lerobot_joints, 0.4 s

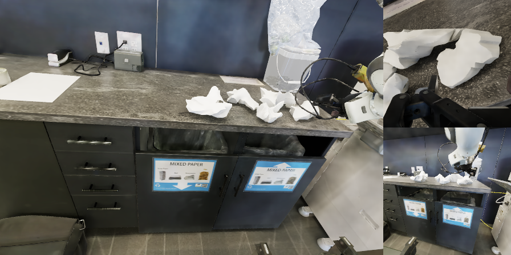R joints -25 14 3 -126 131 157 55, 617 -231 94, 84 -2 -55, -22 -93 -30, 88. Camera 28 382 368, 82 -15 -55, -10 -99 13
{"j1.pos": -25.1, "j2.pos": 13.6, "j3.pos": 3.0, "j4.pos": -125.9, "j5.pos": 131.4, "j6.pos": 157.4, "j7.pos": 54.9, "grip.pos": 100}

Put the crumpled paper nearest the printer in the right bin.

{"j1.pos": -25.2, "j2.pos": 16.7, "j3.pos": 2.9, "j4.pos": -121.4, "j5.pos": 131.8, "j6.pos": 159.4, "j7.pos": 57.9, "grip.pos": 100}
